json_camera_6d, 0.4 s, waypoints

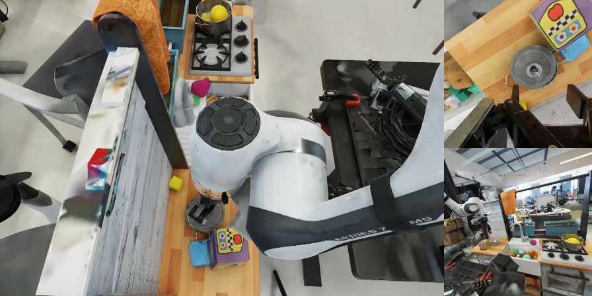R -19 115 622, -8 42 91, -54 75 -39, 60. Camera 775, 0 -45 -89
{"arm": {"position": [-0.019, 0.115, 0.622], "rotation": [0.840, 0.516, -0.169, -0.538, 0.747, -0.390], "gripper": 0.060}}

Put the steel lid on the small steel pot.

{"arm": {"position": [-0.006, 0.106, 0.615], "rotation": [0.838, 0.515, -0.178, -0.542, 0.755, -0.370], "gripper": 0.061}}
